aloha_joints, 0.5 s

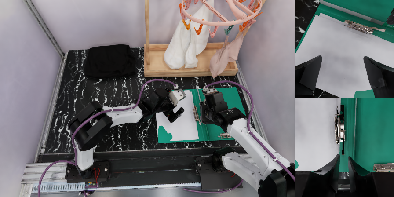R joints 16 56 35 -39 8 13, 212 -262 94, 52 0 -85, 0 -100 0, 18. L joints -54 111 64 17 12 6, 278 -129 89, 33 -81 -49, -93 -38 0, 91. Camera -104 20 899, 48 -1 -88, -4 -100 -1
[-0.948, 1.932, 1.112, 0.294, 0.207, 0.110, 0.99, 0.275, 0.983, 0.617, -0.685, 0.137, 0.234, 0.20]

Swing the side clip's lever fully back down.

[-0.948, 2.069, 1.042, 0.491, 0.206, 0.108, 1.00, 0.309, 0.928, 0.515, -0.594, 0.163, 0.254, 0.20]
